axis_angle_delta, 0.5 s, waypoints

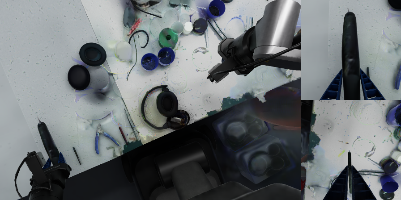R 365 -225 143, -6 -3 -100, 93 37 -6, 6. L 251 442 62, 50 2 -87, 5 -100 0, 35. Camera 357 104 843, -4 -7 -100, -34 -94 7

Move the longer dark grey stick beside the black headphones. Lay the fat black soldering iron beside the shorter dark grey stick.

right position: -6.4 10.3 -10.0; rotation: 0.11 -0.27 0.96 11.0; gripper: 0.0
left rotation: 0.67 0.69 0.28 0.1; gripper: 0.0
